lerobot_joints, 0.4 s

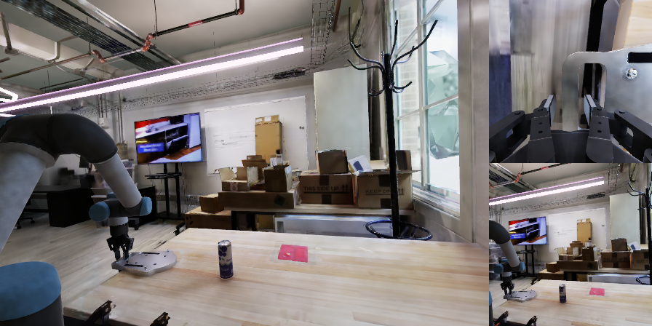R joints -157 -53 100 -137 -90 18, 522 367 32, 0 0 -100, 8 -100 0, 36. Camera -210 -500 473, 95 30 -4, 30 -95 -6
{"j1.pos": -157.0, "j2.pos": -53.2, "j3.pos": 99.7, "j4.pos": -136.6, "j5.pos": -89.9, "j6.pos": 18.4, "grip.pos": 42}

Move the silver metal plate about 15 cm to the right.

{"j1.pos": -157.0, "j2.pos": -52.4, "j3.pos": 99.9, "j4.pos": -137.8, "j5.pos": -89.9, "j6.pos": 18.3, "grip.pos": 42}
